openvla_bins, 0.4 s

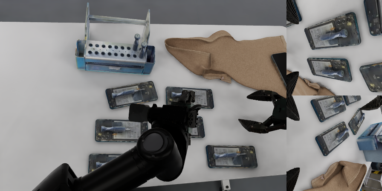R 321 42 963, -80 -11 59, 45 -75 47, 94. L 153 70 883, 37 8 92, 10 -99 5, 94. Camera 889, 15 -39 -91

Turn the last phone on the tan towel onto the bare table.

162 115 138 122 140 145 255 134 126 126 137 131 131 255
